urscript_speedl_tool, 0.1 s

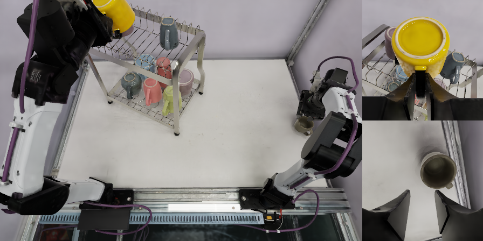R 494 740 437, 19 91 36, 94 -7 -32, 39. L -205 328 490, 13 3 99, 97 -21 -12, 13. Camera 848, -2 87 50, 100 2 0

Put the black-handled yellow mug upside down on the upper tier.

speedl(in_tool([-0.014, -0.004, 0.052, 0.00, 0.00, 0.00]), a=5) # right
rq_move(144) # right
speedl(in_tool([-0.046, 0.064, 0.123, 0.11, -0.27, 0.22]), a=5) # left
rq_move(255) # left
